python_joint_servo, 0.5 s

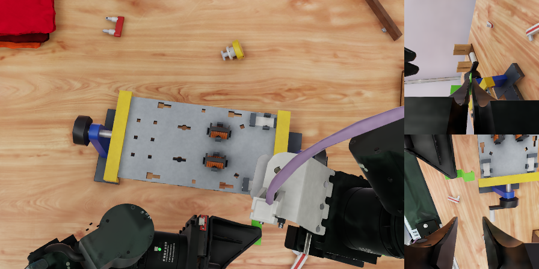R joints 38 71 80 -73 -18 -35, 178 -128 244, 14 50 -85, 97 -23 3, 33. L joints -55 80 29 32 40 92, 154 -62 161, -13 -96 -25, -18 27 -95, 2. Camera 148 -1 755, 24 0 -97, 0 -100 0
right.servo_j([0.664, 1.242, 1.395, -1.273, -0.311, -0.615])
right.gripper.move(0.033)
left.servo_j([-0.965, 1.396, 0.503, 0.558, 0.706, 1.597])
left.gripper.move(0.002)

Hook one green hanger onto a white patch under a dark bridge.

left.servo_j([-0.961, 1.512, 0.563, 0.663, 0.826, 1.772])
left.gripper.move(0.000)
